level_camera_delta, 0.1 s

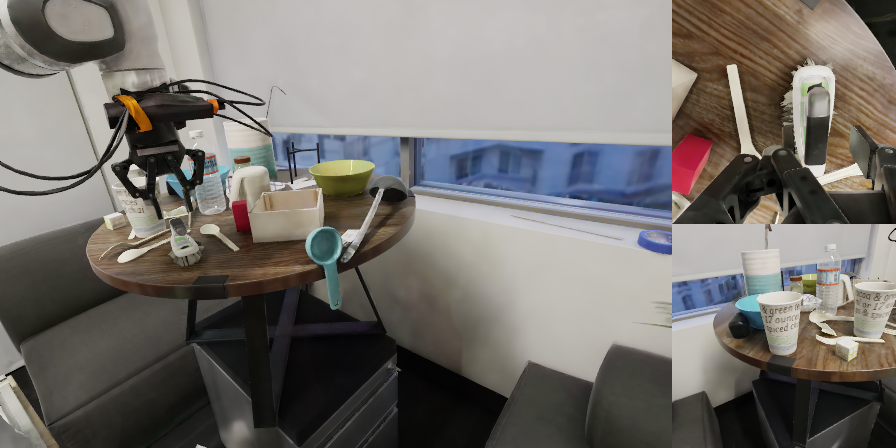R -293 178 550, 1 100 1, -83 1 -56, 46. Camera 271, -3 38 92, 100 7 0

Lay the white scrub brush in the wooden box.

R496501505500503502499
